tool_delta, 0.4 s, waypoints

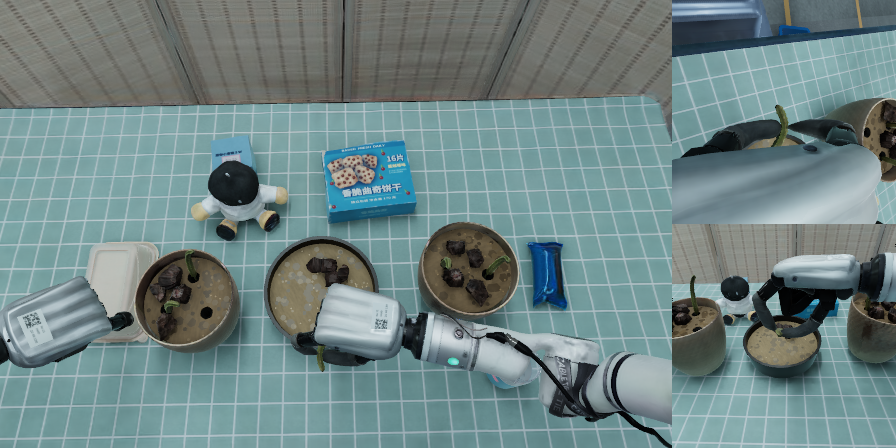R -30 688 92, -46 84 -29, -88 -39 25, 5, tips 2 108 112, -8 119 139, -13 84 77, -31 89 70, -47 89 61. L -333 672 119, 0 100 0, 85 0 53, 33, tips -2 93 126, 15 123 152, 17 85 87, 30 82 75, 47 84 65. Camera 861, -1 92 39, 100 1 0

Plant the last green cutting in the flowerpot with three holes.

R502602473470530527495t500500500l500500500 L500500500500500500505t500501499i500499500
